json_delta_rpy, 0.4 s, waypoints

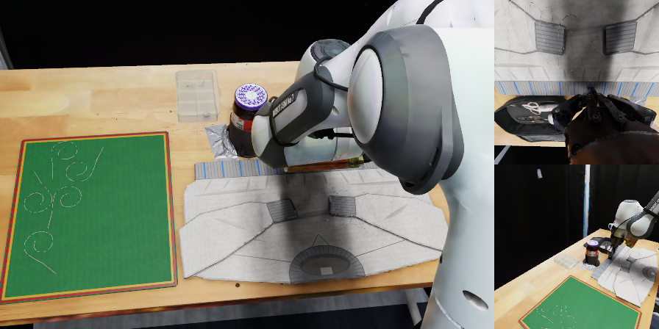R 589 15 23, 14 0 -99, -6 100 -1, 0. Camera -8 214 856, 57 -10 -81, -6 -100 8

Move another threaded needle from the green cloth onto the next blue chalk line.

{"arm": {"position": {"x": -0.6, "y": 0.5, "z": 1.0}, "rotation": {"roll": 0.1, "pitch": 0.1, "yaw": 0.0}, "grip": 0.27}}
